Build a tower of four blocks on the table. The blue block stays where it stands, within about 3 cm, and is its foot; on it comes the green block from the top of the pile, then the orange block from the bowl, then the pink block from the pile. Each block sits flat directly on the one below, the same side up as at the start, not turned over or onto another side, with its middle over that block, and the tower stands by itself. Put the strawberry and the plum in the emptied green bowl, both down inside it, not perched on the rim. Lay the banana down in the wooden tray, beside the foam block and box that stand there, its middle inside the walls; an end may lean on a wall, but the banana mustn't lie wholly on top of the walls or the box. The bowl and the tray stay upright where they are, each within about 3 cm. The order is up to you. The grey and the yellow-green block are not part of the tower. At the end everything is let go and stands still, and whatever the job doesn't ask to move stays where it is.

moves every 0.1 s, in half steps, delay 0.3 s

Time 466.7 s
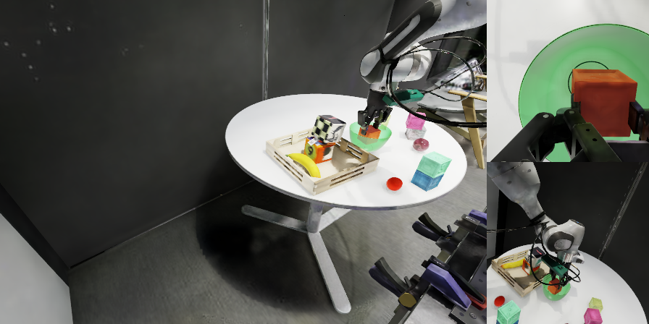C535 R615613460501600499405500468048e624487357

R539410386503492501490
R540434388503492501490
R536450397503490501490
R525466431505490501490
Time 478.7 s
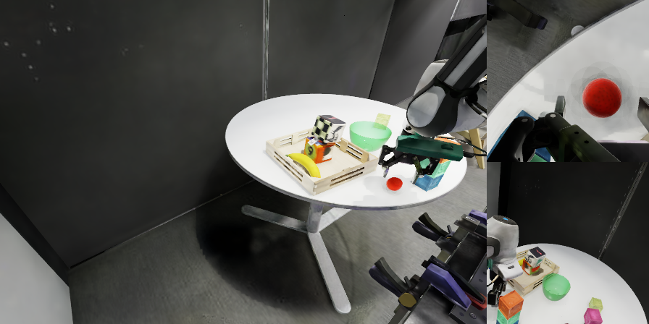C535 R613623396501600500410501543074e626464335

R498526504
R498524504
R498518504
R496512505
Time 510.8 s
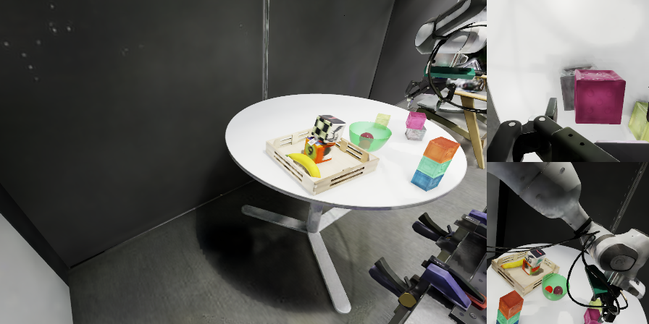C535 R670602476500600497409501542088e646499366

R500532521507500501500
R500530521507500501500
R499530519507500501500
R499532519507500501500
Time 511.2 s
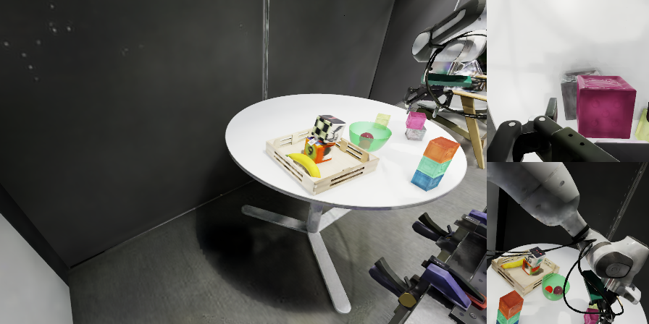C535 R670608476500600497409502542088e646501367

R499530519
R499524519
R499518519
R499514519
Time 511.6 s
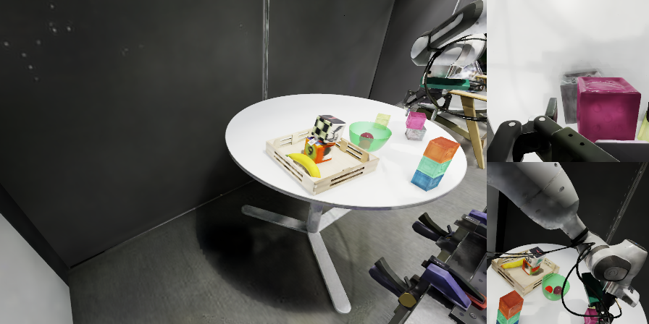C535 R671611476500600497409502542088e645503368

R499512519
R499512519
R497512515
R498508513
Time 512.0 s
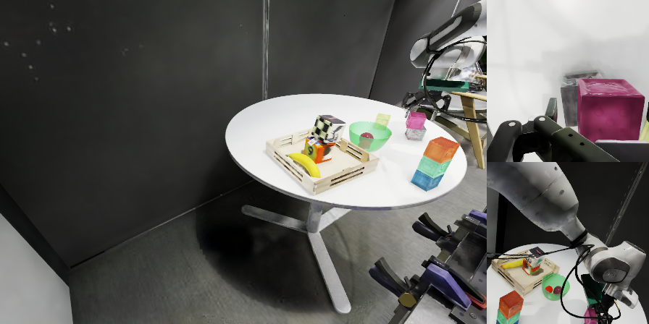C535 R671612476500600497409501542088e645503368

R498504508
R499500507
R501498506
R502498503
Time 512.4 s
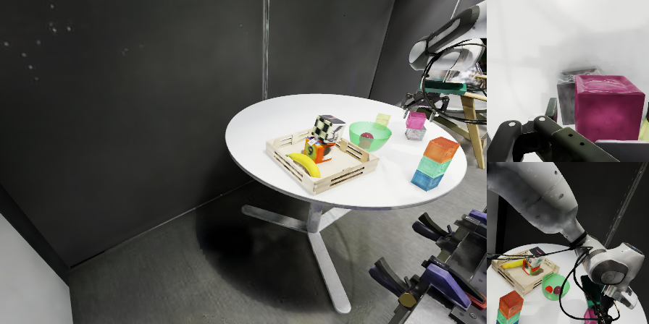C535 R670614478500600500409501542088e645504368

hold
hold
hold
hold
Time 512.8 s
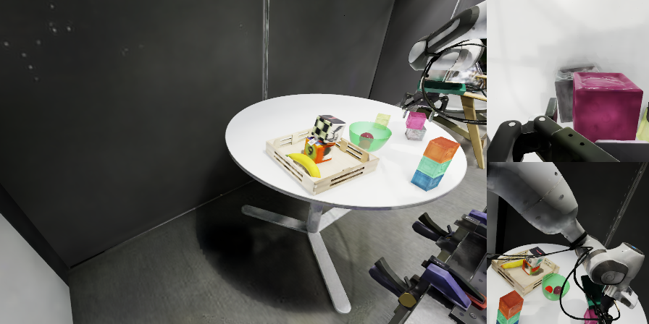C535 R670614478500600500409500542088e646505368

hold
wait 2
R499498498497500499460
R499498498497500499460
R501498497497500499460
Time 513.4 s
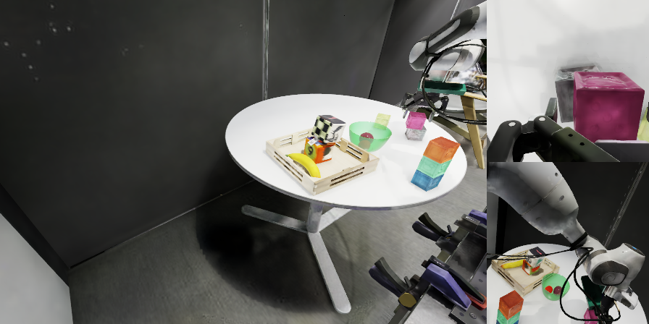C535 R670614479500600500409500542088e646505368

R501498497497500499460
R501500497497500499460
R503500498499500498460
R503502498499500498460
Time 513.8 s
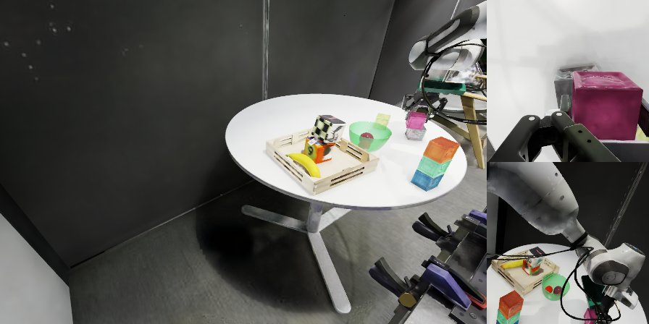C535 R670614479500600500409500542061e646505368

R503502498499500498460
R503502498499500498460
hold
hold
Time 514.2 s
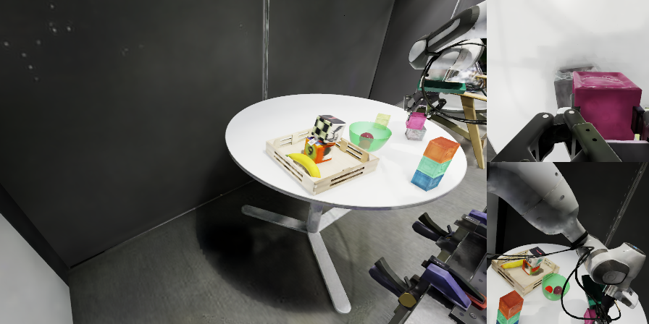C535 R670613478500600500409500542048e646505369

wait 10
R502476496
R501452495500498500490
R487426466500490500490
R470402439501480502490
R453398414500474504490
R444404398501472506490
R442416390503472505490
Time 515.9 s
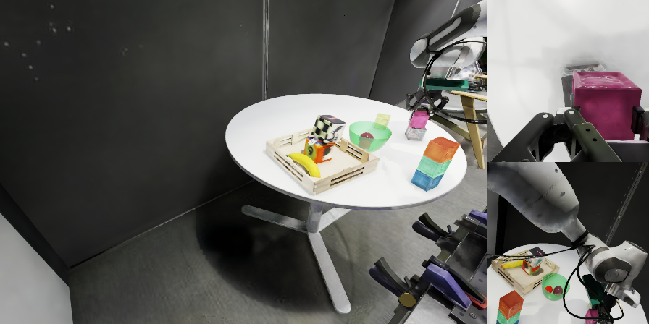C535 R672610478502600499408502540048e645503368

R445430387503470505490
R445438384505468504490
R445442387506468506490
R445444387506466506490
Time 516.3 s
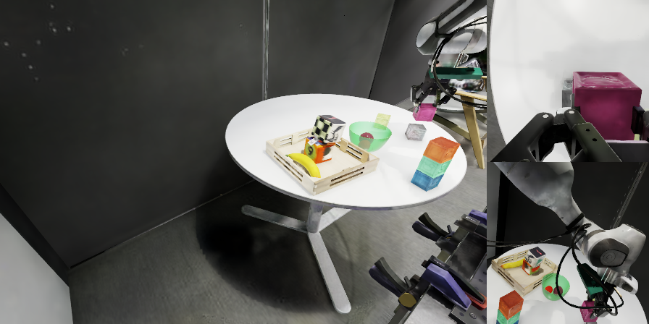C535 R667599468502600497404503529048e643488361

R443444388506466506490
R442444390507466505490
R440444391507464505490
R439444390507464505490
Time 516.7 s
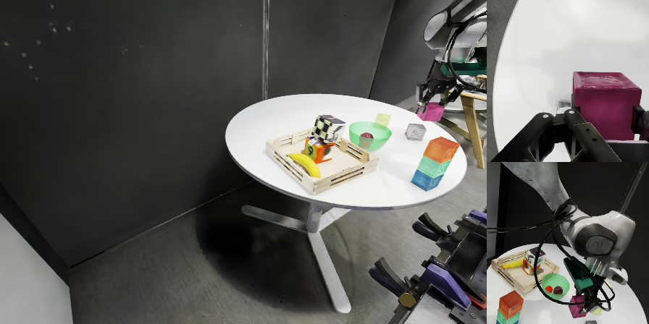C535 R663593455502600496401503515048e641476351

R440444391508464507490
R439444392508464507490
R439444392510464506490
R440446394510464506490
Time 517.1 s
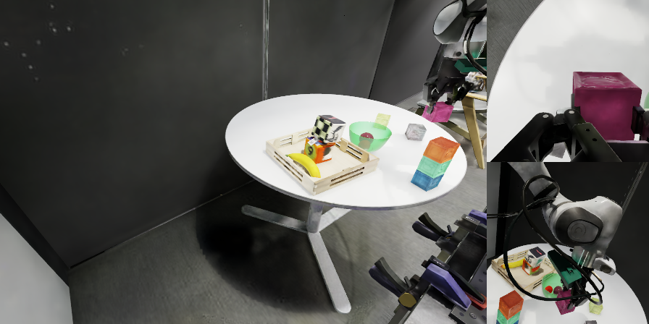C535 R658587442503600495400503500048e640466340

R440448394510466506490
R439452392510466506490
R440454394509466504490
R440466394509468504490
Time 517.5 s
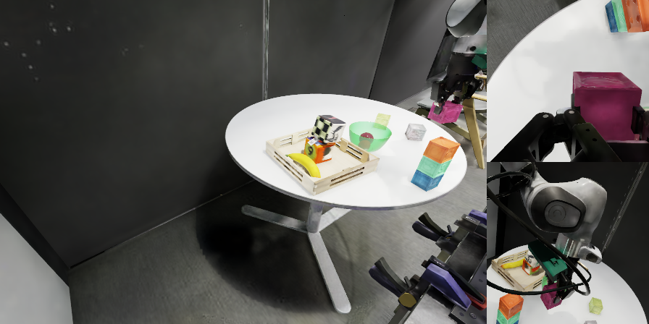C535 R653582428502600495401501485048e641458327

R442478397509470504490
R447486406510472506490
R453492421512476505490
R463502443512480505490
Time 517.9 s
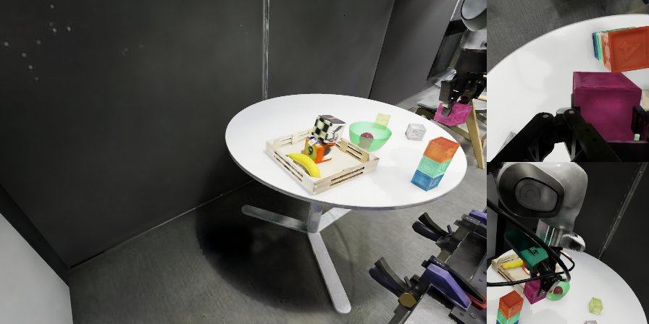C535 R647577415502600495404501472048e642453315

R468510461511484503490
R473516474509486504490
R476516482509488504490
R476514486509488504490
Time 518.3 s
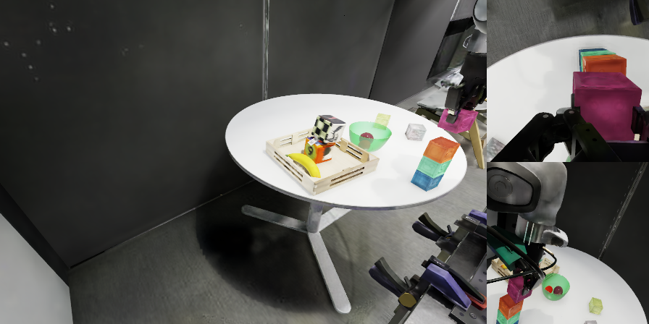C535 R643578405502600495407500464048e643451306

R478514490509490504490
R476514491508490502490
R477514492508490502490
R476512495508492502490
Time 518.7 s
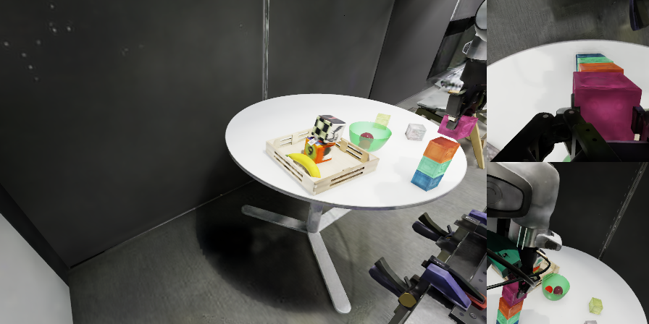C535 R643581403502600496408500462048e643451305

R480506497508492502490
R480502497508492502490
R481498499508492502490
R481498499508494502490
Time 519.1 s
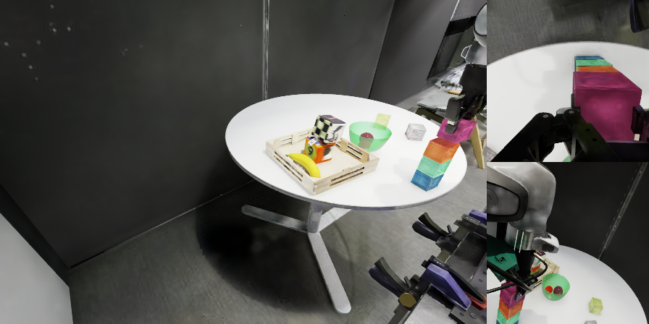C535 R642583402502600496408500461048e643451306

R481498499508494502490
R482498497506494503490
R488496495505496501490
R493492495
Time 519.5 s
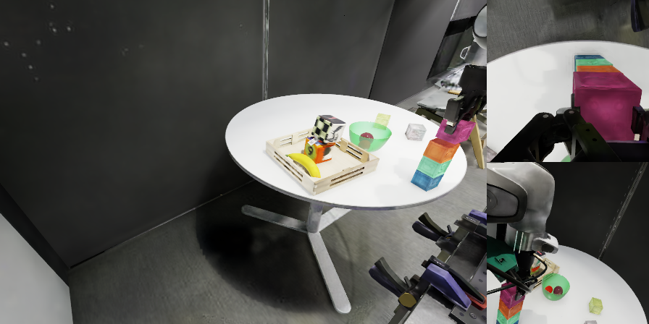C535 R642584402502600497409500460048e643451306

R498492497
R501492497
R502496499
hold
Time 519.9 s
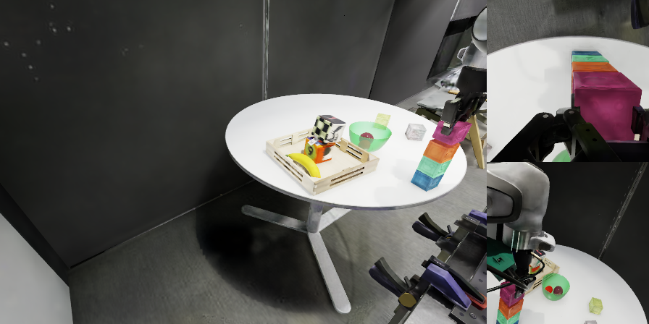C535 R640584402501600499410501457048e643451305

hold
R503504501
hold
hold
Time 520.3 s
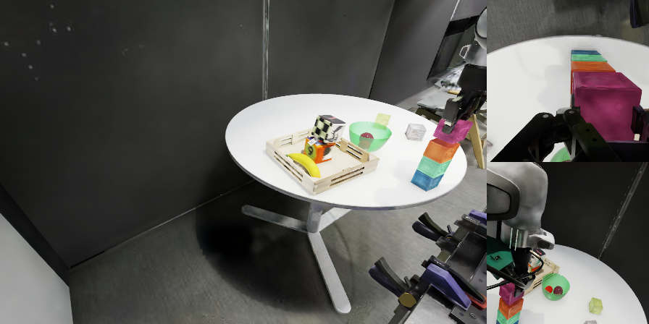C535 R640583401501600500410501457048e643451303

hold
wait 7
R500498504
R500498504
R500504504
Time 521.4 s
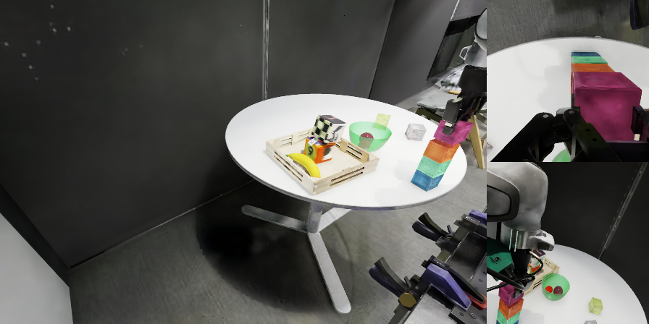C535 R640583401501600500409501458048e643451304

R500510504499498503490
R500516504
R500518504
R500514504
R500510504
R500504504
R500500504
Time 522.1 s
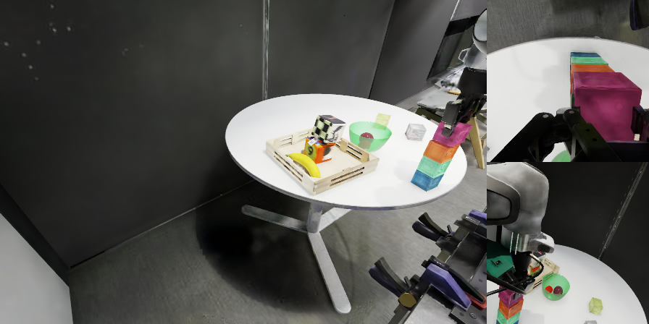C535 R640585401500600499410500457048e643451305

R500500504
R500500504
hold
hold
hold
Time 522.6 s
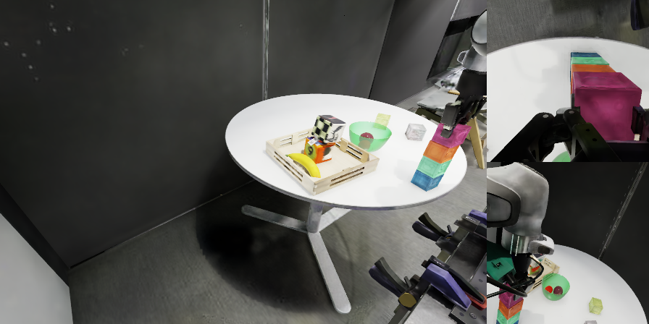C535 R640586401500600499410500457048e643451306

R500500500500500500540
R500500500500500500540
R500500500500500500540
R500500500500500500533
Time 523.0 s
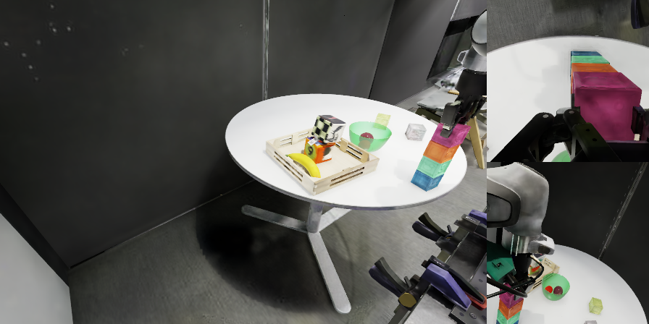C535 R640586402500600499410500457048e643451306

R500500500500500500524
R500500500500498500514
R499500498500498500505
hold
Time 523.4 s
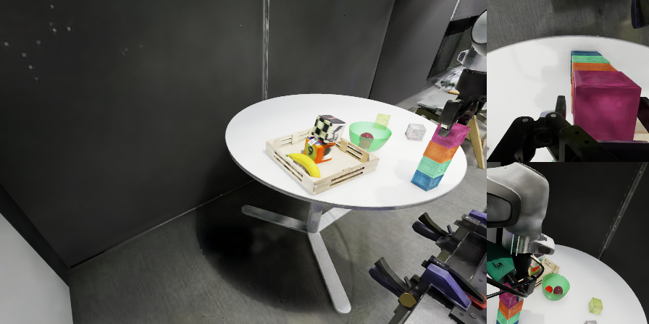C535 R640586402500600499410500457078e643451306

hold
hold
R497476499
R499450498
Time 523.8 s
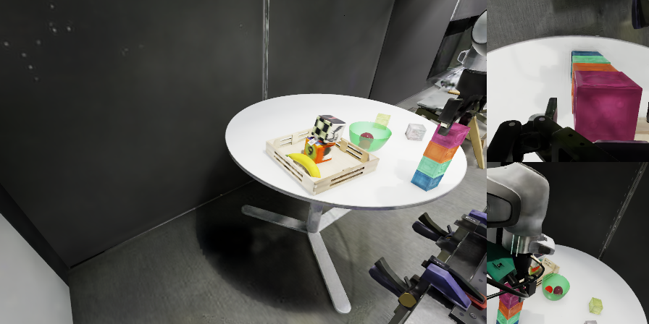C535 R640586402500600499410500456088e643451306

R499408498
R501372493
R502358487
R504358484
R505400481
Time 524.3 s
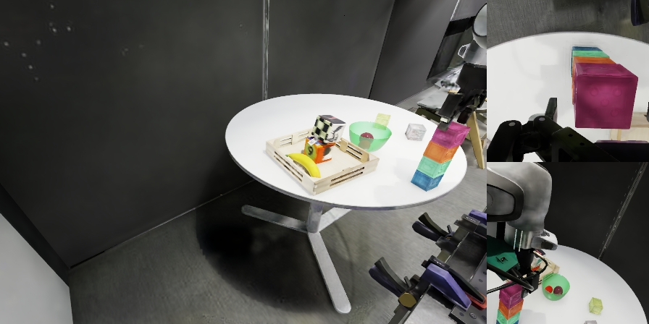C535 R640581403499600500410499456088e643451303

R507442480497502495500
R507478480496502493500
R506494483496502493500
R507498484496502493500
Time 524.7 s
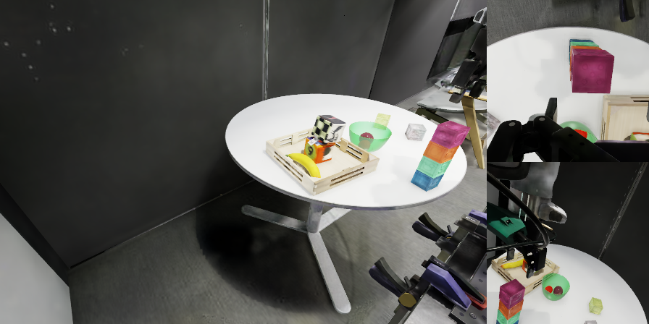C535 R639563404497600501410498456088e645450294

R507498484496502493500
R506498487496502493500
R504496491497502495500
R501496495
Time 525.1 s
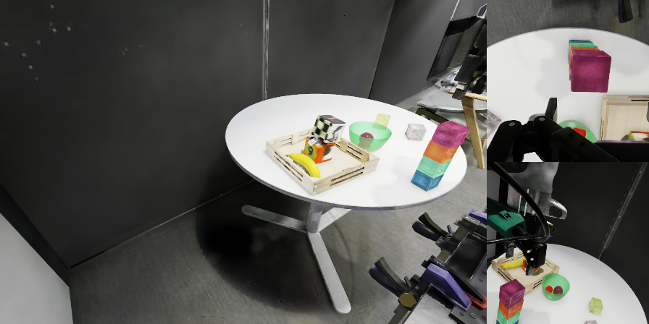C535 R639561403498600501411498455088e646450292

R502494496
R503494498
R504496500
hold
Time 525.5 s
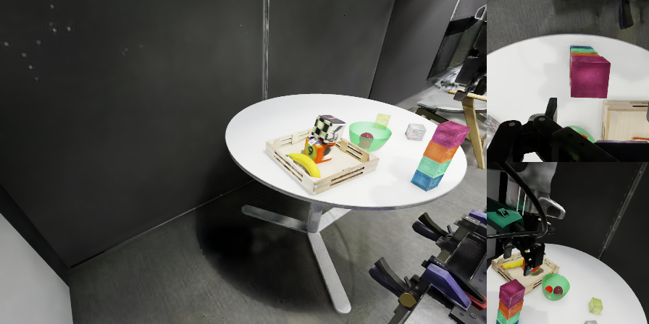C535 R640562402500600499410500456088e645450292

hold
hold
hold
hold
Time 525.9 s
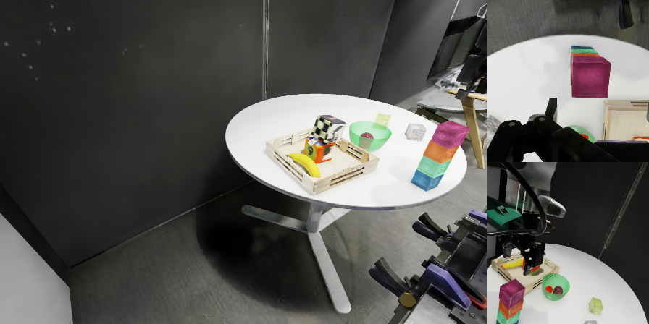C535 R640561402500600499410500456088e645450291

hold
hold
hold
hold
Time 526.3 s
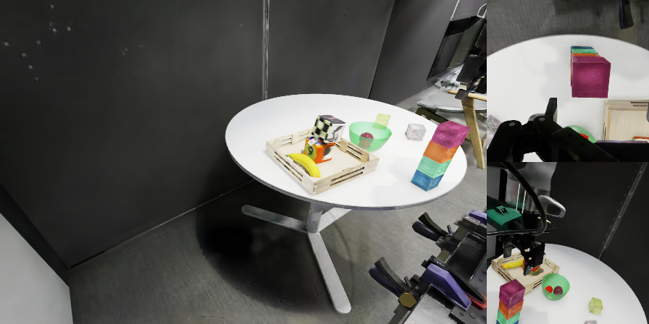C535 R640561402501600499410500456088e645450291

hold
hold
hold
hold
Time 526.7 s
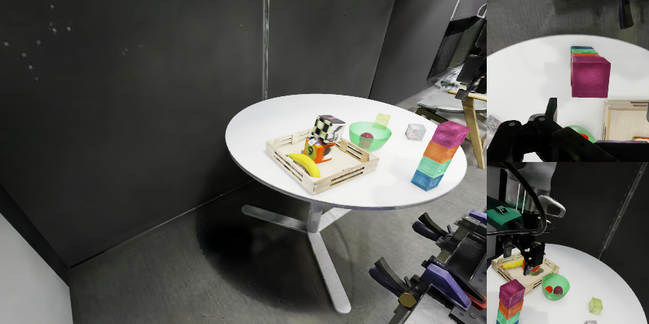C535 R640561402501600499410500456088e645450291

hold
hold
hold
hold
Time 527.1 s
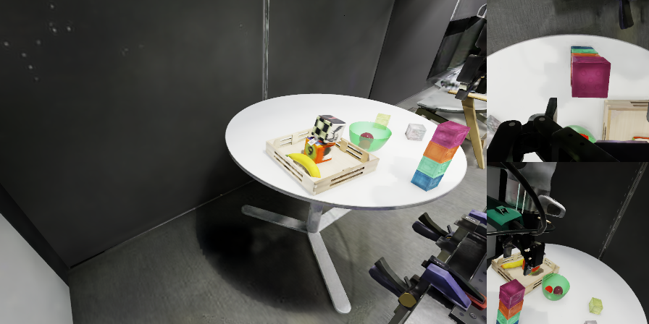C535 R640561402501600499410500456088e645450291

done
